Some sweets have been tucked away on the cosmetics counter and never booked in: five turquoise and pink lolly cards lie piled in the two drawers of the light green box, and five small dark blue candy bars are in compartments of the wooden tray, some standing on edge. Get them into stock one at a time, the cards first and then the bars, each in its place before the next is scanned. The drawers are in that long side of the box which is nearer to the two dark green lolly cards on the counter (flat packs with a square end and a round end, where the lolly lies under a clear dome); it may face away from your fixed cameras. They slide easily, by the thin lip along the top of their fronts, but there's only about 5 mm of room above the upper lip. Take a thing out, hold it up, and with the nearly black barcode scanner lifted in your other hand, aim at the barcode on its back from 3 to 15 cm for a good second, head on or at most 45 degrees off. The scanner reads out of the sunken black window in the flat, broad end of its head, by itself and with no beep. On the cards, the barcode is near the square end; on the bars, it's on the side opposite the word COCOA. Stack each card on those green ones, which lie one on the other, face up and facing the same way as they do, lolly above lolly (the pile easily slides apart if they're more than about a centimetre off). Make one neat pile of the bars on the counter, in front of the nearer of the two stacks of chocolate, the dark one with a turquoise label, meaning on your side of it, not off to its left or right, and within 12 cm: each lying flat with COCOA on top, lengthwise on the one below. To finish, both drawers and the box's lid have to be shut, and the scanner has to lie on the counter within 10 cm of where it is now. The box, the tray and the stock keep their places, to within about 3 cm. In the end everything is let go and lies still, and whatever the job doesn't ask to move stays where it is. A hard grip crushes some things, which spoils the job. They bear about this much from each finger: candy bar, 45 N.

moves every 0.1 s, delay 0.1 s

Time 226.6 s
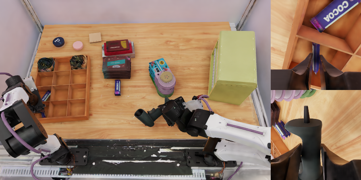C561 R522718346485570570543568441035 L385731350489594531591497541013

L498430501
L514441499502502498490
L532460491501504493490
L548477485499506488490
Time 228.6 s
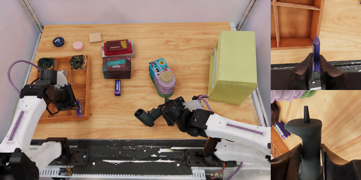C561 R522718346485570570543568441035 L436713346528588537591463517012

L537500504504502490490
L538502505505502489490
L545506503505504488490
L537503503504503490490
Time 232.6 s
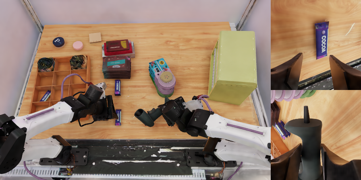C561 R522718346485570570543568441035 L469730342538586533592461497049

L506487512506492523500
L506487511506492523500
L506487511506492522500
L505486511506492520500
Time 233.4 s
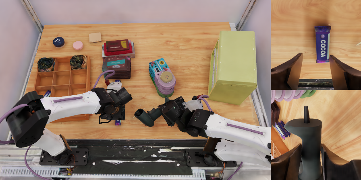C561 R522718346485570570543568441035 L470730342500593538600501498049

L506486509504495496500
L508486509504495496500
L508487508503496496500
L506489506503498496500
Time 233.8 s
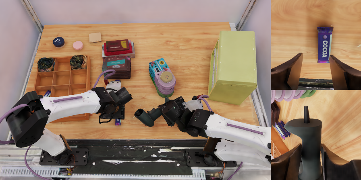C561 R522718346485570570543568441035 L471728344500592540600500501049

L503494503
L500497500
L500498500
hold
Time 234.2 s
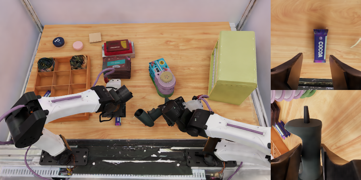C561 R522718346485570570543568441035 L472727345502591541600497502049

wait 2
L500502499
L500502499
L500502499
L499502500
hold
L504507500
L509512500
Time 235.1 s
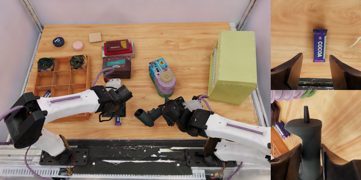C561 R522718346485570570543568441035 L472726345502591542600497502049

L508511500
L505511500
L502508499
L501507499
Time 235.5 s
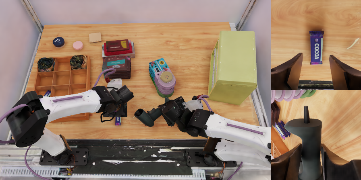C561 R522718346485570570543568441035 L473727346503591542600496501049

L501507498
L500507498
L500513498
L500518499
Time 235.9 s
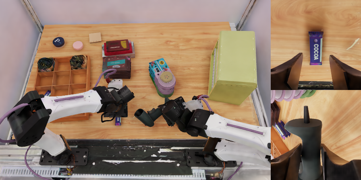C561 R522718346485570570543568441035 L474729345503591542600497501049

L500521499
L501520500
L503512501
L504505502
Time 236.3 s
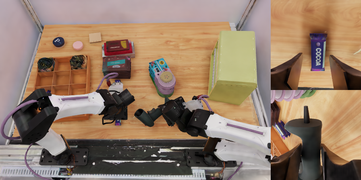C561 R522718346485570570543568441035 L473735345501591540600499501049

L503501502
hold
hold
hold
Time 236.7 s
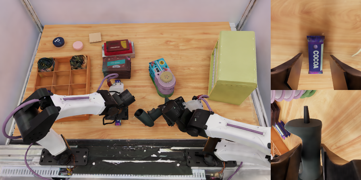C561 R522718346485570570543568441035 L474735345502591541600497501049

L499501500499500501470
L499500500499500501470
L499500500499500501479
L499500500500500501495
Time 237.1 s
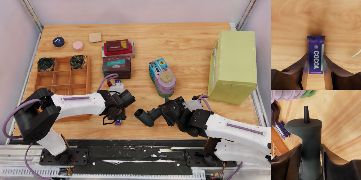C561 R522718346485570570543568441035 L474736345502591541600497501025

L500500500500500500495
L499500500500500500495
L500482500499500499490
L501463500498500498490
L507447501494500491490
L516435503491501483490
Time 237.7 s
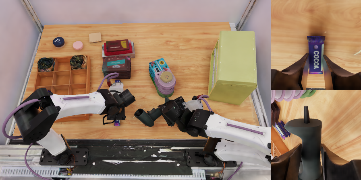C561 R522718346485570570543568441035 L474731345501592540600499501025

L518431502488501477490
L516433499485502476490
L517435494483504476490
L519435492482505475490
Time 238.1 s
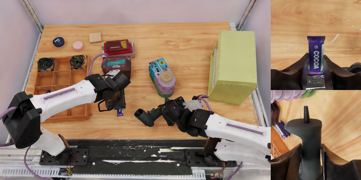C561 R522718346485570570543568441035 L478713349518593531597479507025

L521436491483506475490
L521437489484506475490
L516454488488506481490
L511471487492506487490
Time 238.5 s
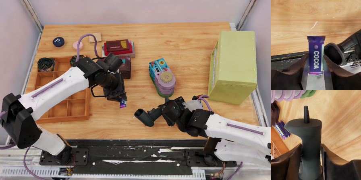C561 R522718346485570570543568441035 L484697349536591520591461511025

L506486488494506492490
L505489492497505494490
L505489495498504494490
L505489497499503494490
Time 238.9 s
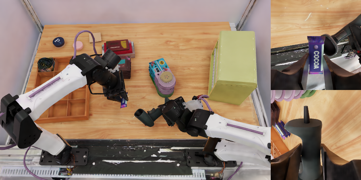C561 R522718346485570570543568441035 L484696347539591515591459511025

L504489498500503495490
L504490500501502496490
L503492501502501497490
L501495501
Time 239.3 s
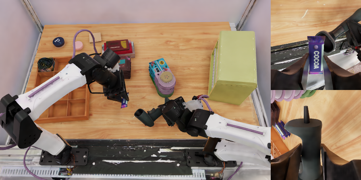C561 R522718346485570570543568441035 L485694346542590513589456509025

L500497500
L499497501
L500498501
hold
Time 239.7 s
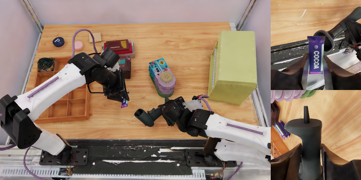C561 R522718346485570570543568441035 L485694346543589513589455509025

hold
hold
hold
hold
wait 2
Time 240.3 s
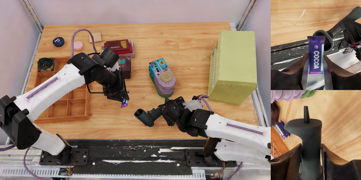C561 R522718346485570570543568441035 L485693346544589514589455508025

hold
hold
hold
hold
L499501499
L499501499
L499501499
L499501499
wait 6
L495510511502500505490
L490518523505500509490
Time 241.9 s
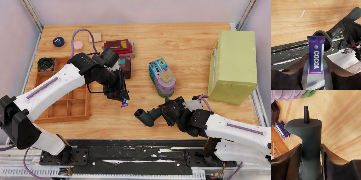C561 R522718346485570570543568441035 L485693347544589515589455508025

L490518524505500510490
L488524533507500512490
L488525538509501513490
L489522541510502513490
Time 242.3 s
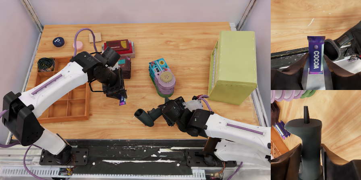C561 R522718346485570570543568441035 L482699353534592518593464508025

L488523545511502514490
L488523548512502514490
L489519548513502513490
L489519550514502514490
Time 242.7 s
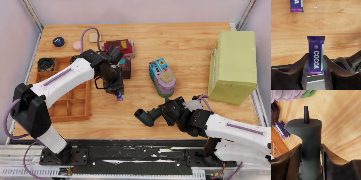C561 R522718346485570570543568441035 L477708362521595524597477506025

L489518551515502514490
L490516549514502514490
L490516546513502512490
L492514541511502511490
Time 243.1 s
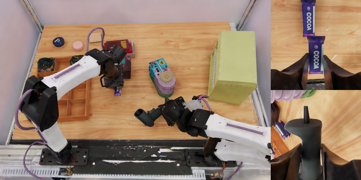C561 R522718346485570570543568441035 L474714373509594533599489504025

L493512536510501509490
L495509530508501507490
L498509524507501505490
L499508520506501503490
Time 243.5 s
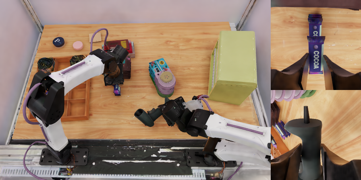C561 R522718346485570570543568441035 L472718378503593537600496502025

L499508516505501502490
L498508512503501502490
L497509509501501503490
L496510507500500503490
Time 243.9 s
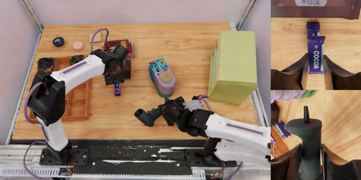C561 R522718346485570570543568441035 L473718381504591541600494502025

L495510506500500503490
L495512506500500503490
L495514506500500503490
L496516504500500503490
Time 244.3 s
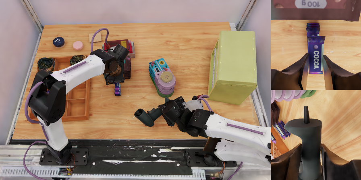C561 R522718346485570570543568441035 L473719382504591541600495502025

L496517503500501503490
L497513503
L498510503
L498507503
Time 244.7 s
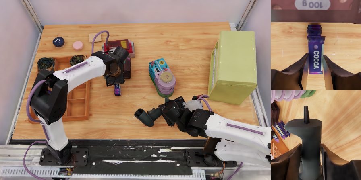C561 R522718346485570570543568441035 L473722382503591541600495502025

L497506503
L497507502
L497506502
L497506501
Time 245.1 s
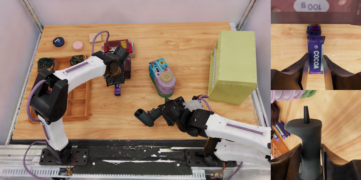C561 R522718346485570570543568441035 L473722382503591542600496502025

L497504501
L498502501
hold
hold
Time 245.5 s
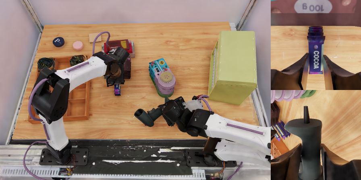C561 R522718346485570570543568441035 L472724382502591541600498501025

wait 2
L501502499
L501504499
L500504499
L500503499
L501501500
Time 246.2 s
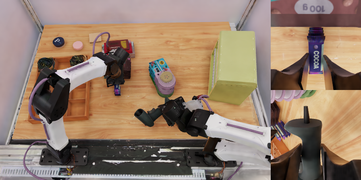C561 R522718346485570570543568441035 L472725382502591541600498501025

hold
hold
hold
L501500500500500500525
L501500500500500500525
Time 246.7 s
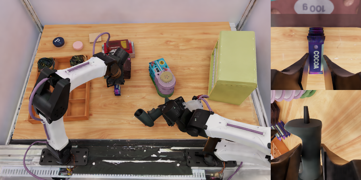C561 R522718346485570570543568441035 L472725382502591541600498501027

L501500500500500500522
hold
hold
hold
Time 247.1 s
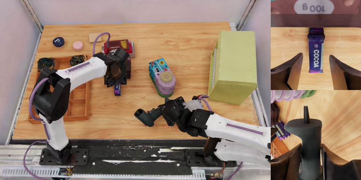C561 R522718346485570570543568441035 L472725382501591541600498501049

hold
L501487500
L501475500
L490466498500501500500
L480460497501503500500
L464467492500505500500
L455471491501507499500
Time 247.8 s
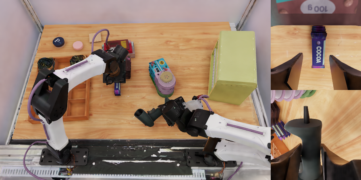C561 R522718346485570570543568441035 L468719383500591541600500501049

L451480487500509499500
L463489486498510499500
L468492488498511498500
L468492489499512497500
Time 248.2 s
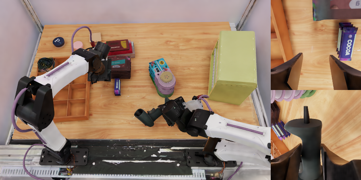C561 R522718346485570570543568441035 L453715381500591540600501497049

L461491488499512497500
L469488491501511496500
L471487493502512496500
L471491492501513496500
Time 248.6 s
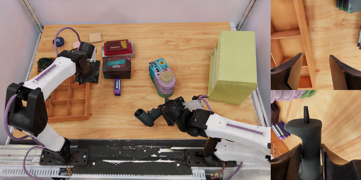C561 R522718346485570570543568441035 L440714379502592539600502492049

L464493490499513496500
L470493492500512497500
L472493492500513496500
L472495489499514496500
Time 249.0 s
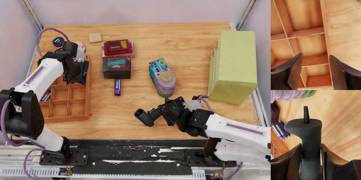C561 R522718346485570570543568441035 L428714379504593538599502486049

L466495487499514496500
L471495487499512496500
L473495487500513496500
L474496487500514496500
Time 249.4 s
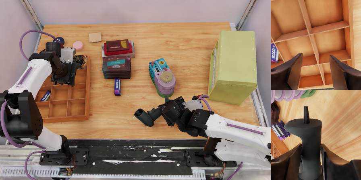C561 R522718346485570570543568441035 L415714377506593536598501480049

L468497487500514496500
L474497488500512496500
L476500490500514496500
L476503492500515496500
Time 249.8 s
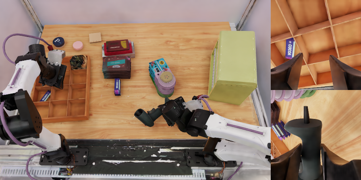C561 R522718346485570570543568441035 L403715375508594534597502474049

L472505494500514496500
L476505496500513496500
L482502499500513496500
L488498502502512496500
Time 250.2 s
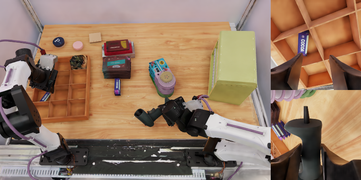C561 R522718346485570570543568441035 L392719372510595530594501467049

L490497504503510496500
L492497503503509496500
L495497503502507495500
L497496504502507495500
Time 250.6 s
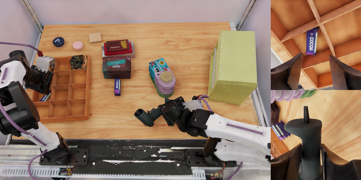C561 R522718346485570570543568441035 L387720371511595529592501462049

L499495504502506495500
L499495503503505495500
L499496502503505495500
L500495503503504495500
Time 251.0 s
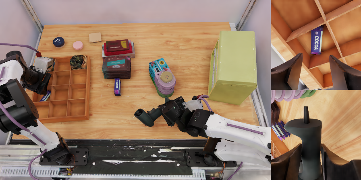C561 R522718346485570570543568441035 L384721371511595528591501459049

L503495504503504495500
L506494505503503495500
L507493505503503495500
L507493505503503495500
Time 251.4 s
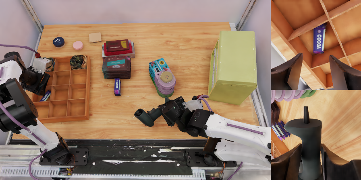C561 R522718346485570570543568441035 L383721371511595528591501458049

L507493505503502495500
L507494504503502495500
L506496502501501496500
L504498500500501497500
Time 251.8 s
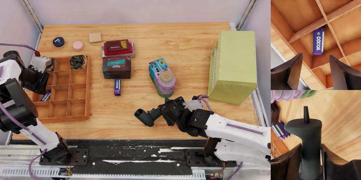C561 R522718346485570570543568441035 L385720372515594530590499456049

L502499500
hold
hold
hold
